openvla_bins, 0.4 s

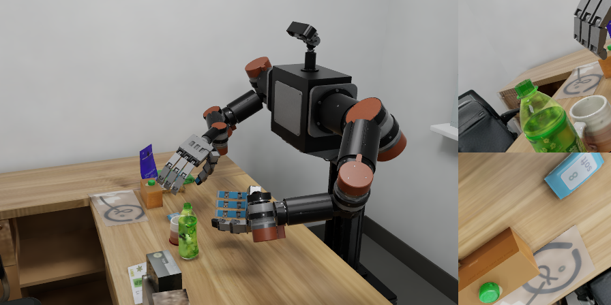R -162 116 1939, -37 76 53, 79 -4 61, 109, tips -100 -45 146, -143 -173 141, -114 -190 139, -86 -207 136. L -39 205 1611, -100 -2 8, 8 -34 94, 97, tips -103 49 143, -130 164 143, -101 179 142, -71 192 140. Camera 914, 0 -94 -34

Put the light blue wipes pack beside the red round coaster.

done
